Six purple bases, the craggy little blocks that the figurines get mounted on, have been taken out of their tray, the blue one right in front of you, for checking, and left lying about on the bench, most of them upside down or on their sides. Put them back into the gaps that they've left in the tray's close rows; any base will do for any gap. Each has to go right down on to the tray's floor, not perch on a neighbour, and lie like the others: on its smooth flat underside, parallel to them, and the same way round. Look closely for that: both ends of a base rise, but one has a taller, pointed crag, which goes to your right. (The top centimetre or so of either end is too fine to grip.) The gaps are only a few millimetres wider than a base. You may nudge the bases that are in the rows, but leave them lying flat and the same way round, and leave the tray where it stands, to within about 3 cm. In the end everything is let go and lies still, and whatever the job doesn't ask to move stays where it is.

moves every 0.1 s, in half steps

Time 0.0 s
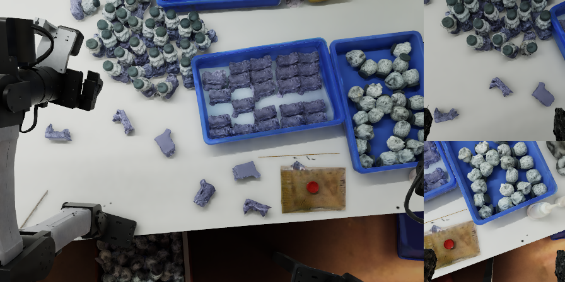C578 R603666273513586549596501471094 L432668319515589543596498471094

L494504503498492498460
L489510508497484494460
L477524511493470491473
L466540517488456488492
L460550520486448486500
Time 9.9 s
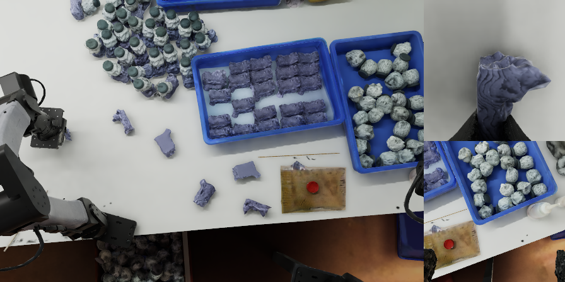C578 R603666273513586549596501471084 L398741304501600502506498600016

R481504525505486505460 L500468502506500501500
R466512547505474509460 L503440510515502504500
R449522568508462513477 L505412520523504505500
R452520561508464511488 L503418522525504505500
R446522560508462513500 L522434527522510497500
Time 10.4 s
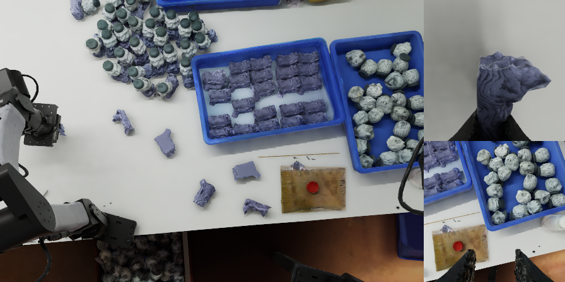C578 R598669280503586551598506483033 L397732305498600509507492599016

R440522561508458515500 L544458526514520488500
R443522557508462513500 L550468523512522486500
R435528558506460515500 L567466533516530482500
R429528557506458517500 L580464535515534478500
R434522550508462515500 L575464534515532478500
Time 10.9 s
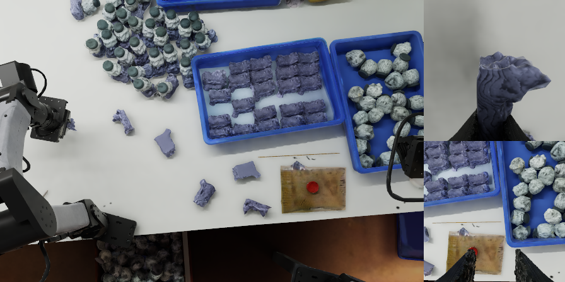C578 R588674289486585551599514504033 L406728309507599511519488597016

R428526549508460517500 L581464533515534476500
R422528545508458517500 L589468528512536474500
R429524540506460517500 L582472525511534476500
R423526539507460519500 L588472522510536472500
R419528538507458519500 L591474517510536470500
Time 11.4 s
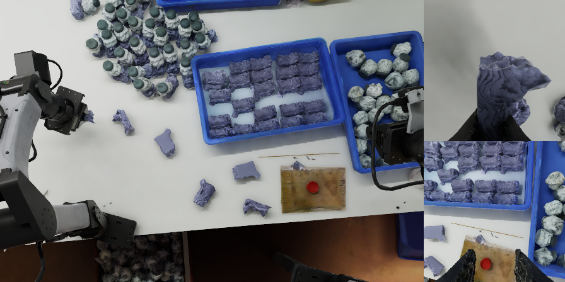C578 R578678296471583548595521521033 L417725313519597512534482592016

R422524531507462519500 L583476514508534473500
R415526530507460519500 L591474511508536473500
R413528527507458521500 L594472511508536471500
R420524521507462521500 L586472508508532473500
R414526518507460523500 L591472503508534469500
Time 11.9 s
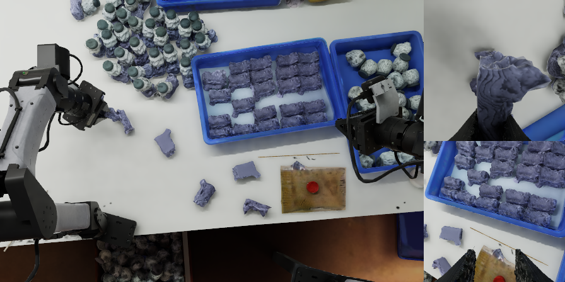C578 R564684301453578541585529543033 L433722315534594508551475582016

R409528517507458523500 L595470499507536467500
R417522514507462521500 L589472499508532469500
R410526509505460523500 L592470495508534469500
R408526503506460525500 L596468490507536467500
R415524500506464525500 L588468492506532469500
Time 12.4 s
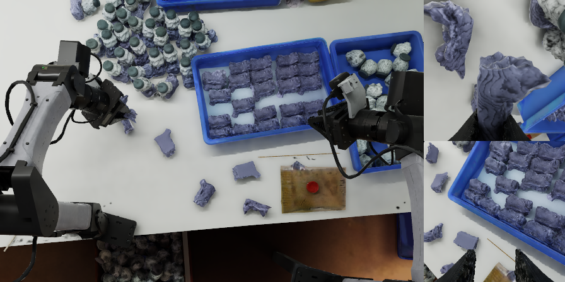C578 R551689303440573533573535558033 L446720314545589501562468572016

R411526497504462526500 L591468487505534467500
R408526493504460528500 L594466483503534465500
R416522492504464526500 L588468481503532465500
R411524484504462528500 L591466475503532463500
R408526481502462530500 L593464471503534461500
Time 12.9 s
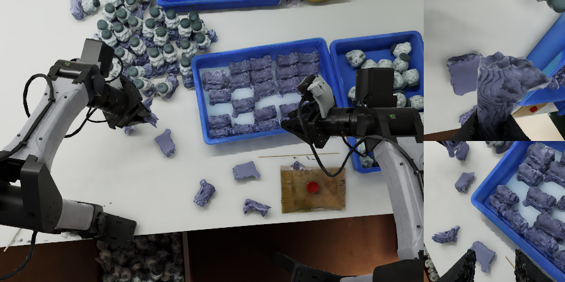C578 R536695303426564519555541573033 L461718310557582490570458558016

R417522482502466528500 L585466472503532465500
R416526476500466528500 L588464467503532463500
R415526474500466528500 L590462463500534460500
R426520474500470526500 L582464468501530462500
R430524474499474524500 L583464462500532460500
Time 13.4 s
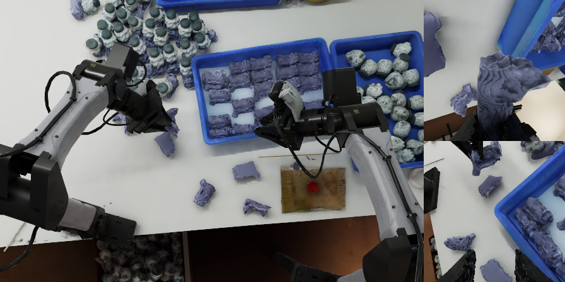C578 R522700300417556506537546581033 L474716304564573477574449545016

R434524473497478521500 L587462457498532458500
R444520476497482519500 L579462460501530462500
R456518478494486515500 L579462458498530460500
R471514480492490511500 L573462461500526460500
R477510481491492509500 L571462462498526460500
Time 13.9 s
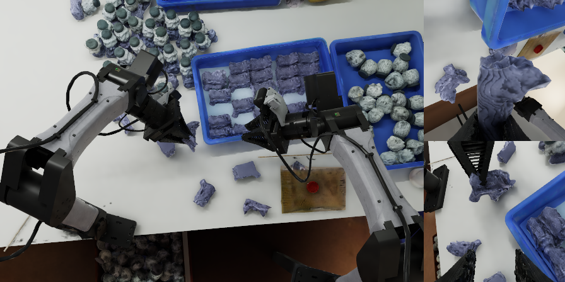C578 R516703298415553501529546584033 L486714295568563462574441534016

R479510481489494510500 L557466472501520465500
R481508482489494510500 L550468479501516467500
R485508482489494510500 L546470481502514469500
R486506484489494510500 L546470481502514469500
R486506484489494510500 L542474482502512471500
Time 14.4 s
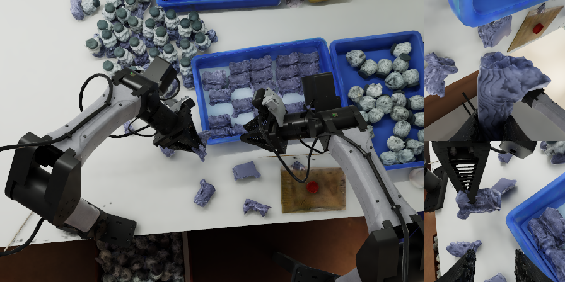C578 R515704298415553500529546584033 L491714290568558455572437529016

R486506484489494510500 L538472486502510471500
R488504486491496507500 L537474489502510471500
R492500487493498505500 L535478487501510476500
R497498490 L532480483501510478500
R499498496 L530480486501510478500
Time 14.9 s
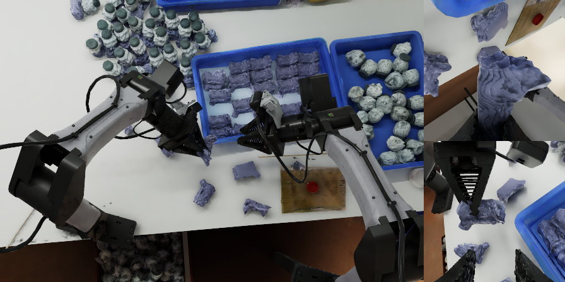C578 R513705296413549496525551582033 L494713288568555451571435526016

L527478492501506478500
L524478497501504478500
L522476497501504480500
L522478497501504480500
L520478497501504480500
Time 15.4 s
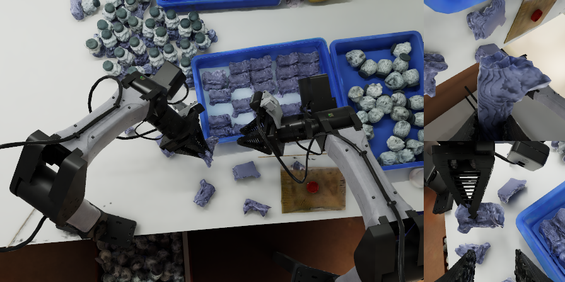C578 R513705296413549496525551582033 L496713287568553450570433525016

L518480497501504482500
L514484498500502486500
L508488499501500492500
L504494499
hold
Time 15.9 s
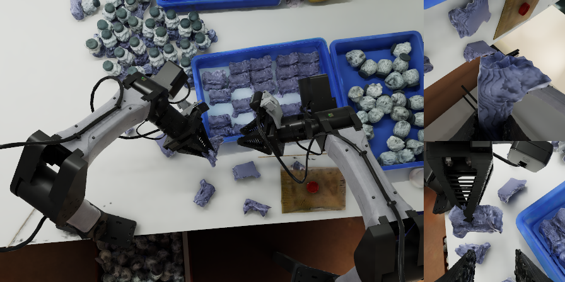C578 R513705296413549496525551582033 L498711287571548449565428524016

hold
hold
hold
hold
hold
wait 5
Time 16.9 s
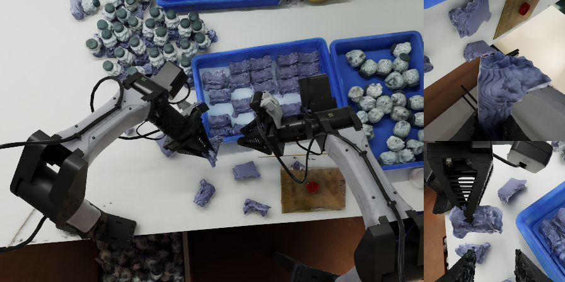C578 R513705296413549496525551582033 L498711287571548449565428525016

hold
hold
hold
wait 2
R493504505504500499500
R487508510506502499500
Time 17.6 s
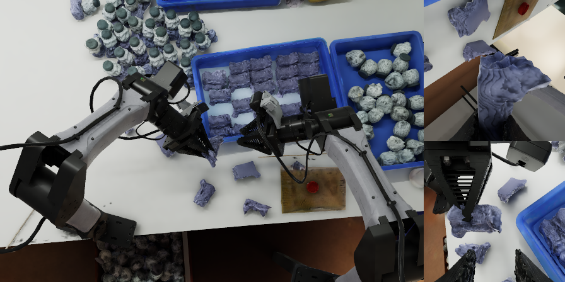C578 R513705296413549496525552582033 L498711287572548449565428524016

R473514512506502499500
R461518512506502499500
R457518512506502501500
R461520512506502501500
R470518514506504501500
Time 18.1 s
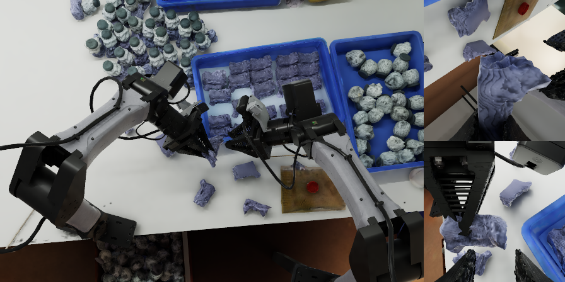C578 R506708294413549496525551582033 L498711287572548449565428524016

R482512517506504499500
R484512516
R486512514
R483516510
R483518506502500500500
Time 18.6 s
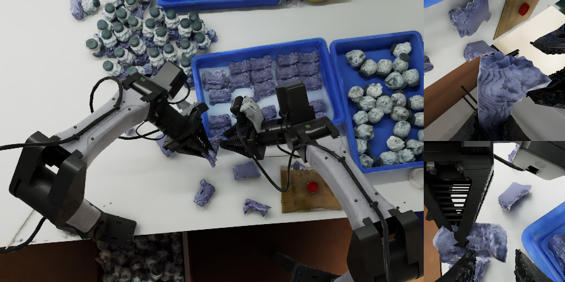C578 R504709295413549497526550582033 L498711287571548450566428524016

R485518506
R487518506502498500500
R491520507
R493518507
R495518509
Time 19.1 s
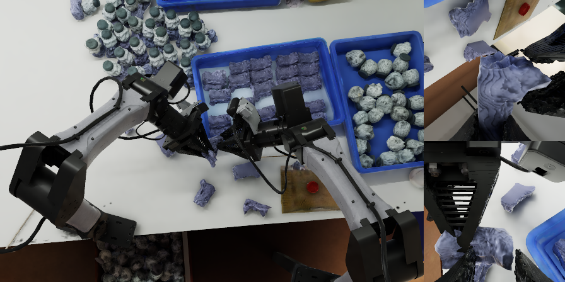C578 R502710294413549496525550583033 L498711287571549450566428524016

R495518511
R495520511
R495518511
R497518508
R499514506
R499506504
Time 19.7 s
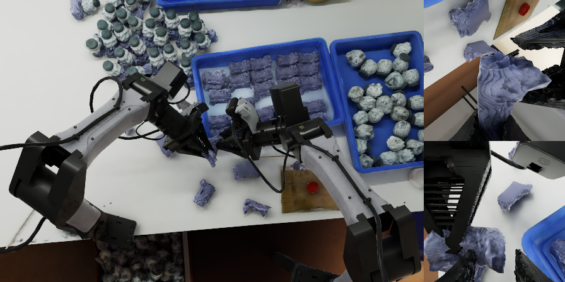C578 R501712295413549496525550583033 L498711287571549450566428524016

hold
hold
hold
hold
R500500500500500500467
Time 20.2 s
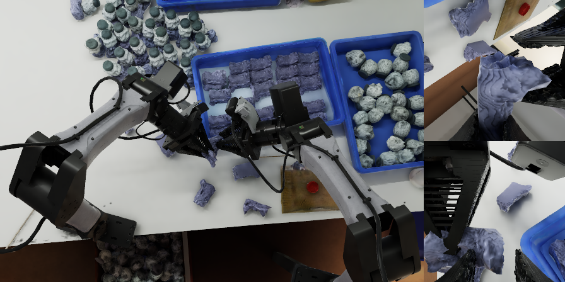C578 R501712295413549497525550583033 L498711287571549450566428524016

R500500500500500500467
R500500500500500500488
R500500500500500500492
R500500502500500500492
R500500502500500500492
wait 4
L500498500498500500519
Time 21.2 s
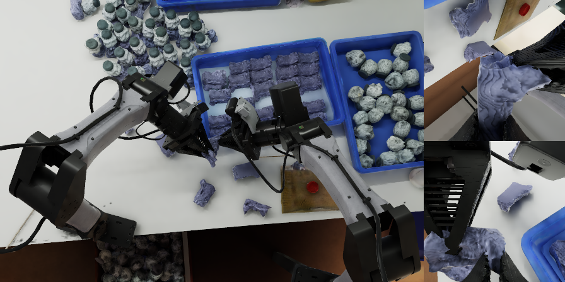C578 R501712295413549496525550583009 L498711287571549450566429524019

L500498500498500500519
L500498500498500500512
R500492500
R500490500
R500490500
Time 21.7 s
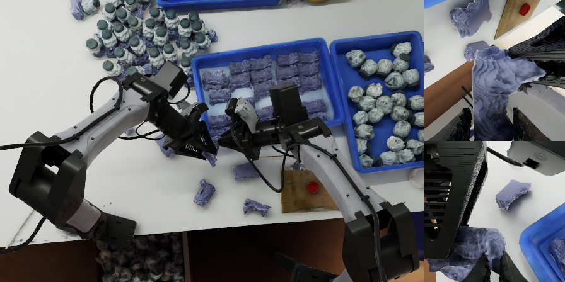C578 R501713295413550496525550583009 L498711287571549450566429524034

R509496495 L486494502498502500500
R519500489 L474488502498504502500
R539512478497502496492 L458482516499504506500
R557524462493504491491 L446478534501502510500
R570498468489514479491 L445502538505498523500
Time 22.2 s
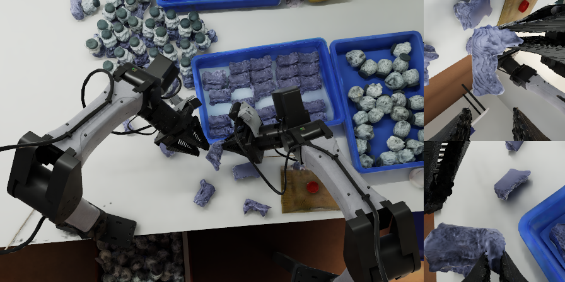C578 R505717293415552495528553580009 L493706289571550450567430525034

R574460479488522469491 L446534530503496538500
R568422498493526463491 L450556517503496550500
R566408511494530460492 L452562517504492556500
R552428511494526469492 L462552519504492546500
R560444510491530465491 L461550522507490548524
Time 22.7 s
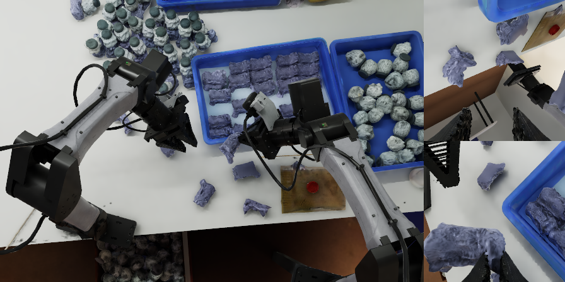C578 R514706296426567505548547574009 L485712292558566453581447525040

R567454515488536461492 L455550525509486551524
R575452530492540457492 L450550529514484557512
R579450541496544458492 L448548534516482558500
R583470545496546458492 L447544538520480556500
R583494545494548456492 L445538542524478555500
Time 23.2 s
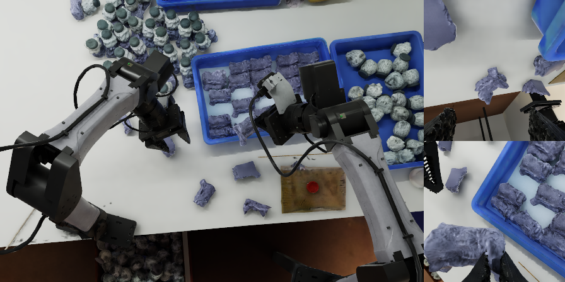C578 R523696304445581520572533561009 L476719294539583460591473532057

R584518551494550456492 L446532548530476552500
R583532557496550456492 L447528550534476552500
R582544565500550460492 L449522552535476548500
R581546571505550461492 L451520551534476544500
R564532555506538471492 L462518542527482533500
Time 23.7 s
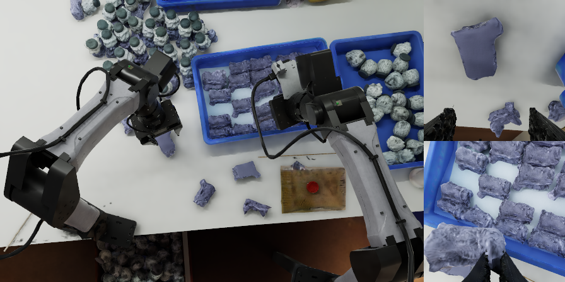C578 R533702313470591528589517542009 L469722299521594474591491541057

R555538561511534476492 L471522534524486525500
R547546562515530480492 L478524527521490519500
R543552563515528480492 L481524525518492516500
R539566547510524482492 L487518522516494512500
R533570532504520485492 L491514520515496508500
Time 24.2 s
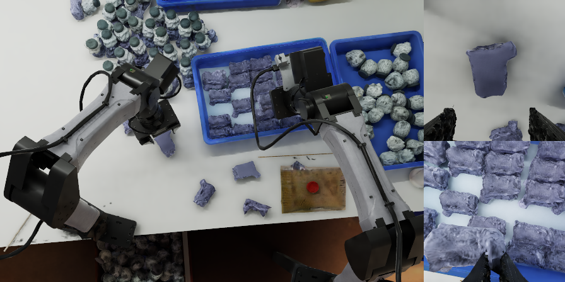C578 R538711323485592536596505529009 L466725301513597480589497546057

R527564520502516488492 L492512515513498508500
R525554519503512490492 L492512513511500507500
R522546515503510492492 L492510513511500507500
R522540513503508492492 L492510513511500507500
R521536505499508494492 L492508513511500507500
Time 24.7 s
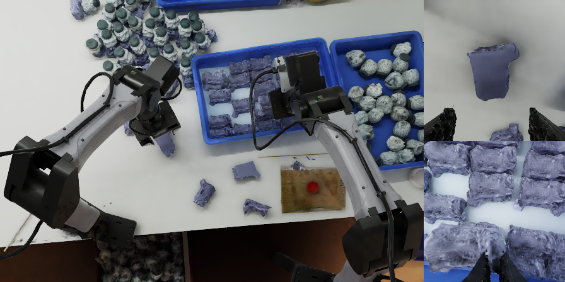C578 R540718324488592537597502525009 L466726301513597480589498546058

R520534501497506494492 L492506515511500507500
R520536495495506493492 L492506515511500507500
R517538494495504493492 L492506515511500507500
R519538491495504493492 L494506513509500505500
R520534495495506495492 L495502511507500503500
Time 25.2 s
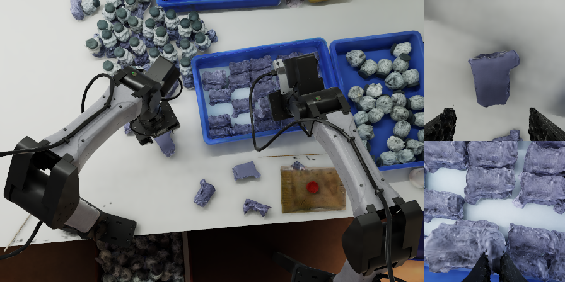C578 R540721324489593535597502525009 L465727302511598483589498546058

R518526497497506494492 L497500507
R516522500497504494492
R516522500499504494492
R518522499499504494492
R516522500499504494492
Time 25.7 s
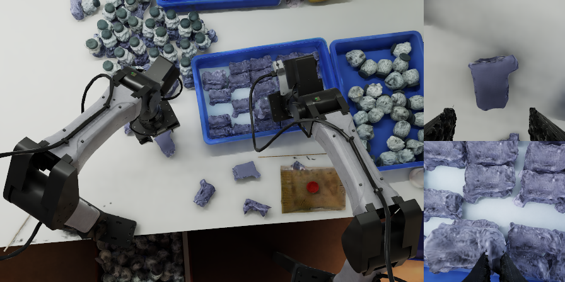C578 R540722323489593535597502525009 L465727303510598485589498546058

R514516500499504494492
R512510502
R510506503
R506502501
R504500499
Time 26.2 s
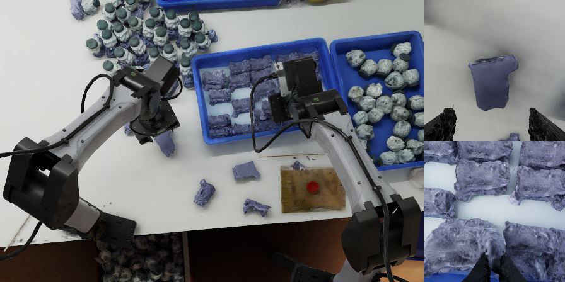C578 R542724323492593535597500524009 L465727303510598485589498546058

hold
hold
hold
R501504494492500499492 L504508501502498498500
R502506488486500498492 L507516505503494495500
R501506492477502495492 L509530505503494495500
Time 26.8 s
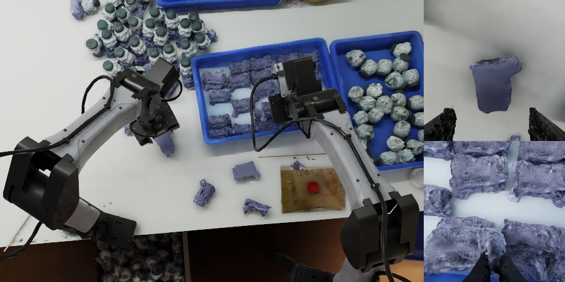C578 R542726323493595532597499523009 L465729302510598485588498547058

R499496496475502495492 L513538506505496493500
R496486503475502495492 L515546506505498495500
R497484496473500496492 L515550504
R499488492469500494492 L514548502502500498500
R502492484467500495492 L512546500
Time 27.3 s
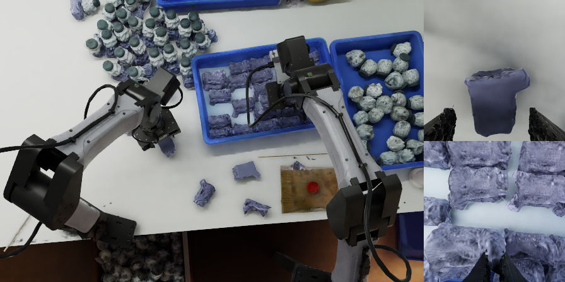C578 R541725328495597523598500522009 L465735301511599487588496547058

R500494486467502495492 L508540499496500501500
R500494486469502494492 L505536495
R495504497477500497492 L505528495
R495512497484500498492 L506522497
R500512486486500498492 L506518497
